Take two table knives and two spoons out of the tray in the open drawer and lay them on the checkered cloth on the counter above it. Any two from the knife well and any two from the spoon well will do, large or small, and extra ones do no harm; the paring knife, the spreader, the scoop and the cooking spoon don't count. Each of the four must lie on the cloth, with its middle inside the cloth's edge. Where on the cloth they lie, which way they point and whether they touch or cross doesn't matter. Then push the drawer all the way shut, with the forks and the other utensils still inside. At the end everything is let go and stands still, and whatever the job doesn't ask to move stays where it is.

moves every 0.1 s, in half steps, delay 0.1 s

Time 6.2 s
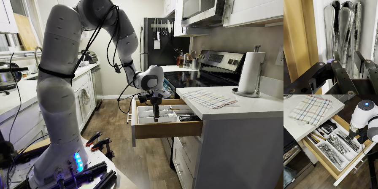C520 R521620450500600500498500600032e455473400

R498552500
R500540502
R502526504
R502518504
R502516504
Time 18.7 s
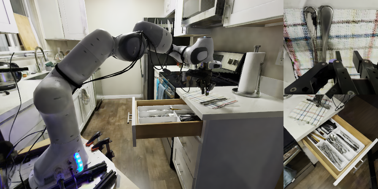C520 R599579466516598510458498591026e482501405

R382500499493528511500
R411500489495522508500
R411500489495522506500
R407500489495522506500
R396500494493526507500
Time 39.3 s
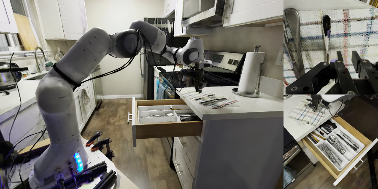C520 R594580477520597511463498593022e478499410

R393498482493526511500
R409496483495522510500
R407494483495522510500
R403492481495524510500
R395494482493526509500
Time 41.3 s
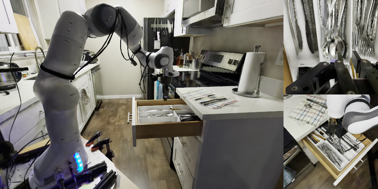C520 R538596479500600500500500600022e456478410

R475572490500508500500
R482566494500508500500
R486562497498506500500
R490554499498506500500
R492548501498506500500
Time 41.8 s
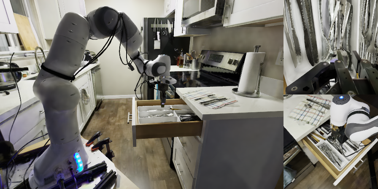C520 R534608478499600500501500600022e457480412

R494540501500506498500
R494534501500506498500
R494528501500506500500
R494522501498506500500
R496520502498506500500
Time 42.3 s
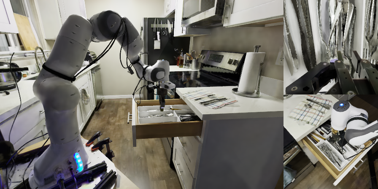C520 R533615477500600500501500600022e458483414

R498518502498506500500
R498520502500506500500
R498516502500506500500
R498510502500506500500
R498506502498506500500
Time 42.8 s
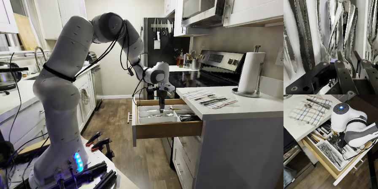C520 R533618477499600500501500600022e459484415

R498502502498506500500
hold
hold
hold
hold
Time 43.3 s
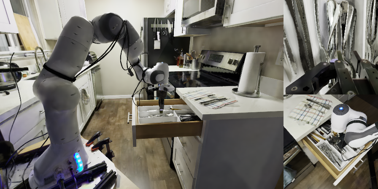C520 R532618478499600500504500600022e459484415

R504500496
R504500496
R504500496
R504498498
hold
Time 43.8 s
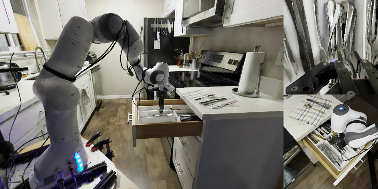C520 R533618478499600500504500600022e459484415

hold
hold
hold
hold
hold
hold
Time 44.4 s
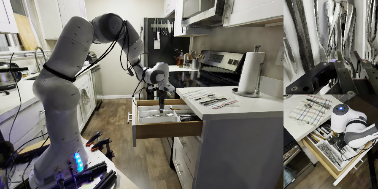C520 R533618478500600499504501600022e459485415

hold
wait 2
R500518500
R500534502
R500540502
R503540506
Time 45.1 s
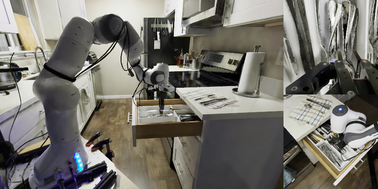C520 R532621477498600498503502600022e460486416

R505534509
R507526511504500496500
R505522511506500497500
R505518511506500497500
R503520510506500497500
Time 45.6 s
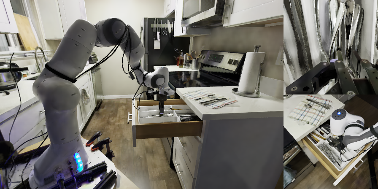C520 R533625477499600497503503600022e461488418

R503522508506500497500
R503526508506500497500
R503528508506500497500
R501528506506500497478
R499528506506500497478
R497514506506500497481
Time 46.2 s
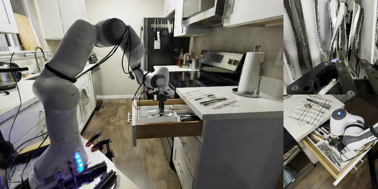C520 R533625477499600498503502600010e461488418

R496500504504500498491
R494476499504500498494
R494452499504500498494
R494416499504500498494
R492384497
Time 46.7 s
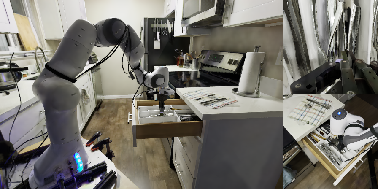C520 R534623478500600499503501600007e460486417

R489362493
R487354491
R485394490
R485436488
R485476488
